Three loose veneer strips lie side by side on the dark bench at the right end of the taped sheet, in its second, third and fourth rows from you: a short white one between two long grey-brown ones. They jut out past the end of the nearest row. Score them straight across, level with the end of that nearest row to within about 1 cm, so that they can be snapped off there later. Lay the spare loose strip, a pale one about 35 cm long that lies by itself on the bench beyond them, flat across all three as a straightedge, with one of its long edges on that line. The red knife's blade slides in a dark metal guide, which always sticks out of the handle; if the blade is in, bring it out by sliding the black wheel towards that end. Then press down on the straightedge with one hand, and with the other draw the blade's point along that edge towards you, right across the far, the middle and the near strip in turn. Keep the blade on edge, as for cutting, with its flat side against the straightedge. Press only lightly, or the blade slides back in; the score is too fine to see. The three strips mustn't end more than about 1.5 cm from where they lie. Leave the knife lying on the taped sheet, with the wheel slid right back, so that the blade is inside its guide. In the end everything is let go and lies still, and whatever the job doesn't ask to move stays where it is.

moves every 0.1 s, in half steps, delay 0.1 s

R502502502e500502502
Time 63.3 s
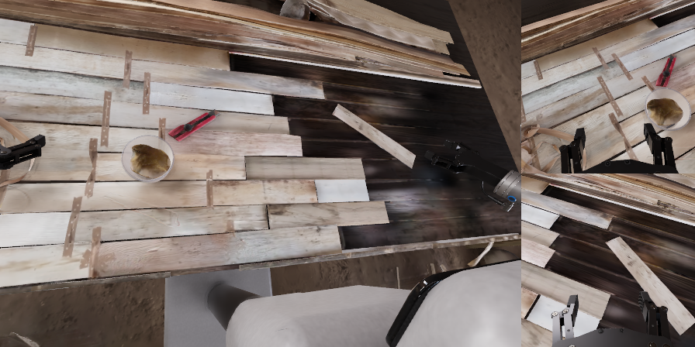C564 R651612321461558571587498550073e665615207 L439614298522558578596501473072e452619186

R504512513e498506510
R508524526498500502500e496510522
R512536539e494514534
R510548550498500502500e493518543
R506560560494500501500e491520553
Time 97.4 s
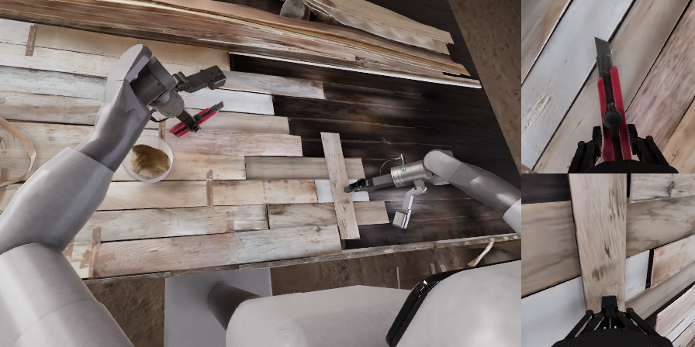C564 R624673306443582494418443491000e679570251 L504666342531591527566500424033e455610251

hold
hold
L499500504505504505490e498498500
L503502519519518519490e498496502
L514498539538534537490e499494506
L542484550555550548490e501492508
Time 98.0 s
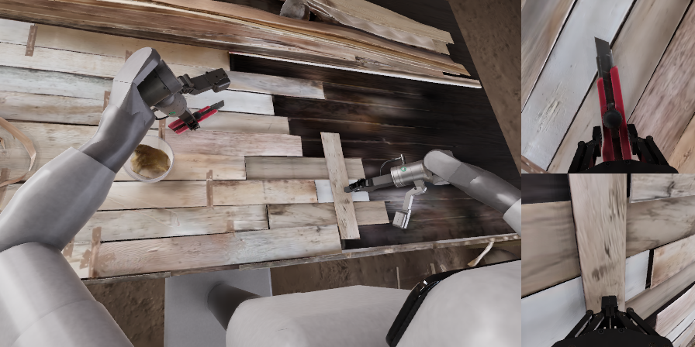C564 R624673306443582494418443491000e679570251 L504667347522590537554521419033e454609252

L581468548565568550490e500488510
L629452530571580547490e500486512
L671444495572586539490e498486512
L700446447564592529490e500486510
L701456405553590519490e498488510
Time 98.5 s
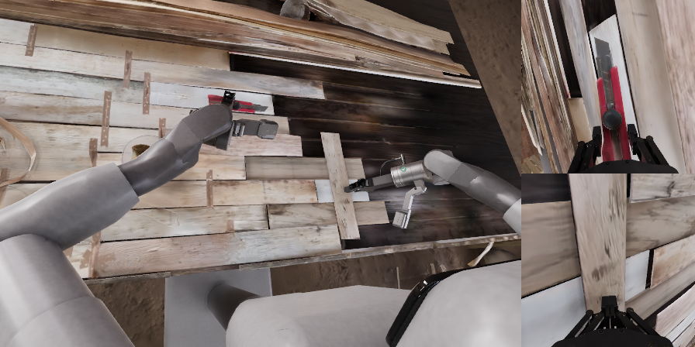C564 R624673306443582494418443491000e679570251 L539654351532561572479579442033e454606254

L677468382543578511490e499488508
L633482387530562505490e499490506
L578490422516538501490e499494504
L528496468506514501490e500498502
L505498495
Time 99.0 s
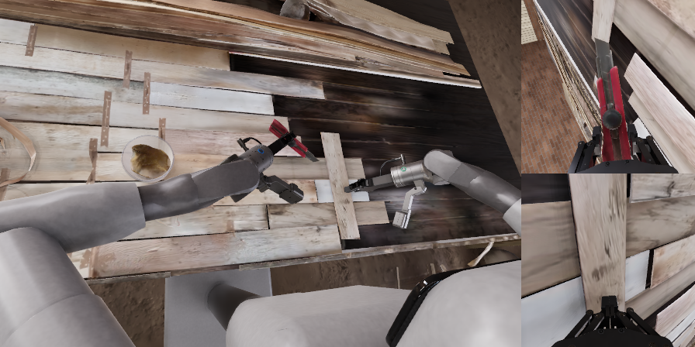C564 R624673306443582494418443491000e679570251 L568649330562547563456587478033e454604255

hold
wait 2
L504496503504502501490e502500502
L511492506510504504490e507496509
L523488510517510509490e513492518
L534482514526514513490e522488528
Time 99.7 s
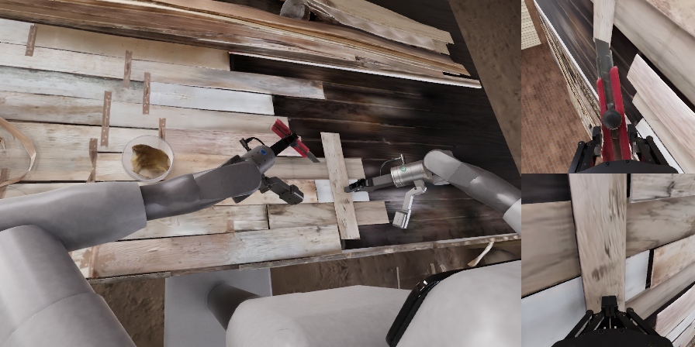C564 R624673306443582494418443491000e679570251 L570647331562545564452587486033e456603258

L544476516536518516490e528482535
L555472513541522521490e533476542
L563470511547526524490e539468547
L570468506554532528490e544462548
L573470498557536532490e546456549
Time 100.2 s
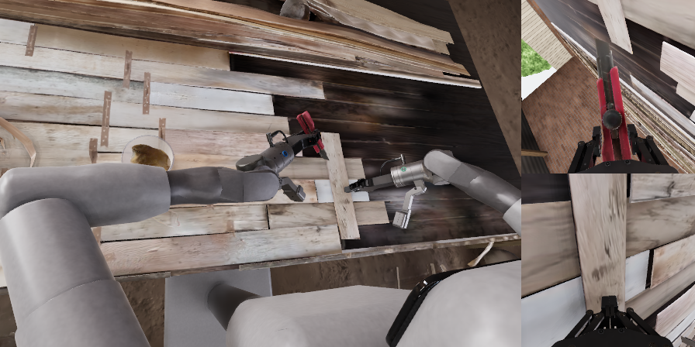C564 R624673306443582494418443491000e679570251 L585639334569531565438571532033e465597267

L572474492561538535490e551450547
L572478484563540535490e553446544
L567488479563540537490e554442538
L561496476562542539490e555440534
L551504476562542539490e554440528
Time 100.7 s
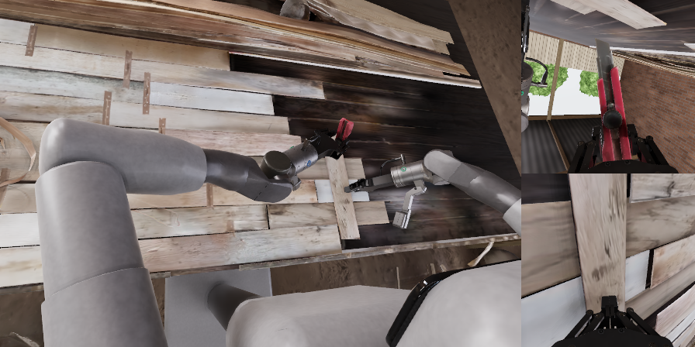C564 R624673306443582494418443491000e679570251 L603634329583522551445516582033e477584278

L538512480560540539490e553442521
L527518482555536536490e550446517
L518520487549532535490e545450512
L510522491541528531490e539456507
L504518499534524524490e532464503
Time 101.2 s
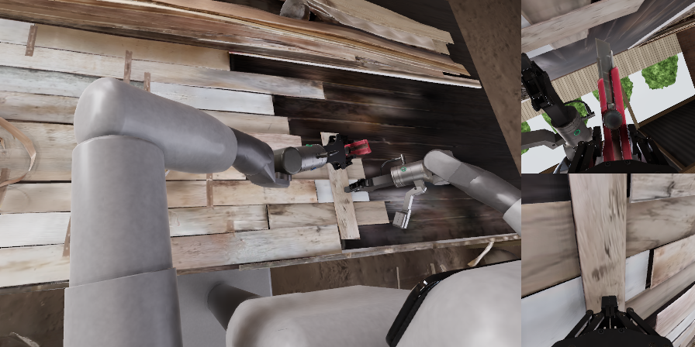C564 R624673306443582494418443491000e679570251 L610638323589529535478460589033e489571282

L500514500525518519490e524474502
L500508502514510511490e514484500
L500504502505504505490e506494501
hold
hold
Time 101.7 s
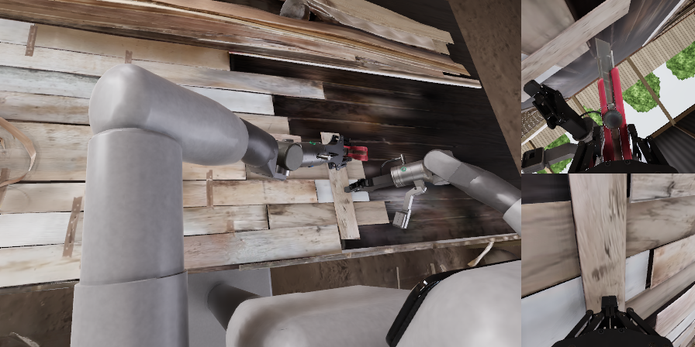C564 R624673306443582494418443491000e679570251 L610641323589533530490448585033e493567282

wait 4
R500504498 L501512496
R500508498 L499522494
R500508498 L499520494e480538499
R502508498 L501518492e474546498
R502508498 L501518494494496497490
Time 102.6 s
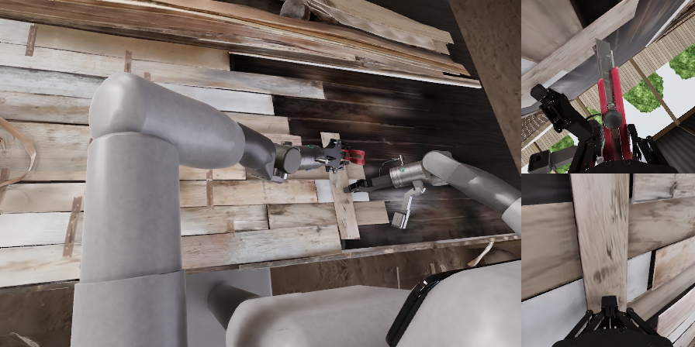C564 R624674305443582494418443491000e678570251 L610644322589534530491447585033e491571282

R503508496 L504520490
R505510497 L503516494
R505510497 L505512497e490532496
R505510495 L505512497e487534496
R505508495 L506504499
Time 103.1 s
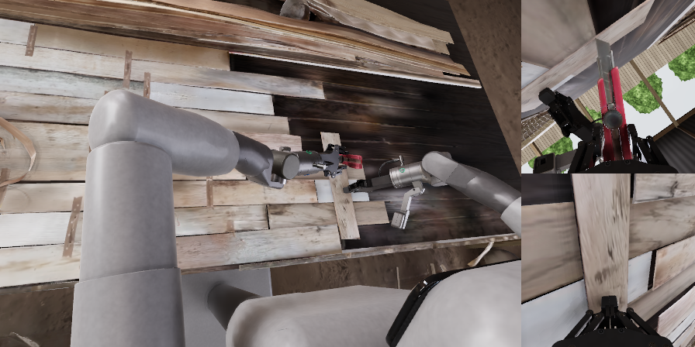C564 R624674305442582494419442492000e678570251 L612648321589534530490449585033e490577282

R505508497 L511504496
R505508497 L510504488
R505508495 L510504479
R505508495 L507504471e489518496
R505508497 L506502466496502499490e485520495
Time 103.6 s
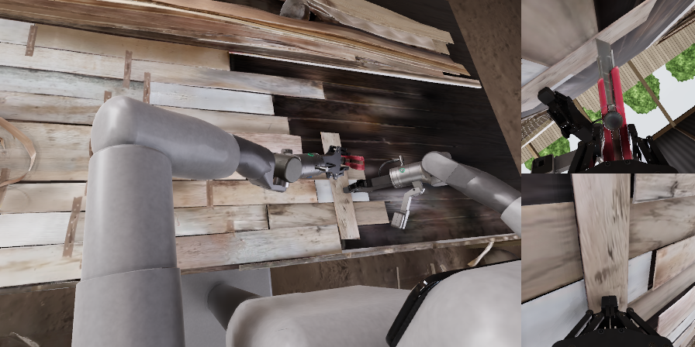C564 R624674305442582494419442492000e678570251 L613648318589534531490448585033e489580281

R505508497 L503500468494500497490
R505508497 L503500470
R505508495 L503500470496500499490
R505508495 L503502472
R505508497 L503500472
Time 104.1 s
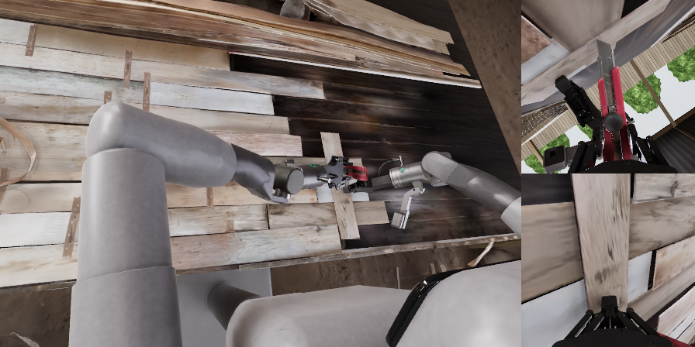C564 R624674305442582494419442492000e678570251 L614648311589534530490451586033e487582281

R505508497 L503500472e490514496
R505508497 L503502472496500499490e489516496
R505508495 L503500472
R505508495 L503500470
R505508497 L503500470
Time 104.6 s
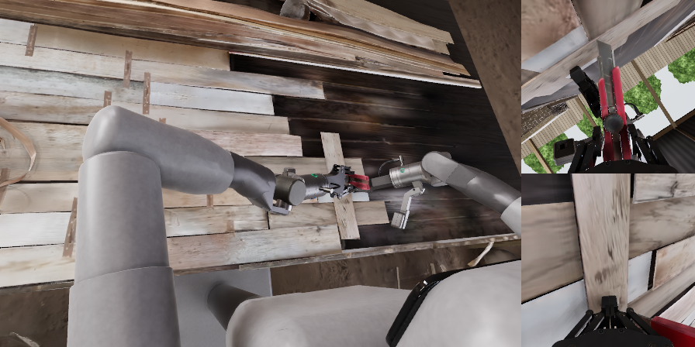C564 R624674305442582494419442492000e678570251 L615648305589534529490452587033e486584280

R505508497 L503502472496500499490
R505508497 L503502472
R505508495 L503502472
R505508495 L501502472
R505508497 L501502470496502499490
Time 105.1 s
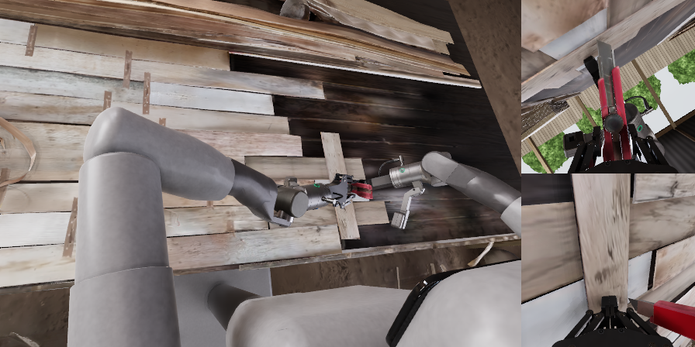C564 R624674305442582494419442492000e678570251 L616648299589534529489453588033e486584280

R505508497 L503502470
R505508495 L503502472
R505508495 L503502470
R505508497 L503502468496500499490e497516495
R505508497 L503502468e495516495
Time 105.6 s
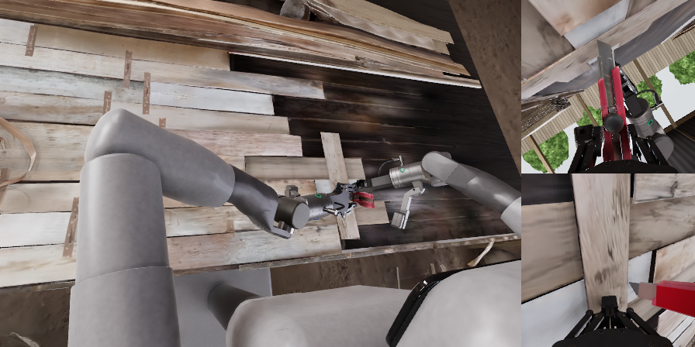C564 R624674305442582494419442492000e678570251 L616648292590535528490455588033e486586280

R505508495 L503502470
R505508495 L503500470
R505508497 L503500470496500499490
R505508497 L503500468
R505508495 L503500468
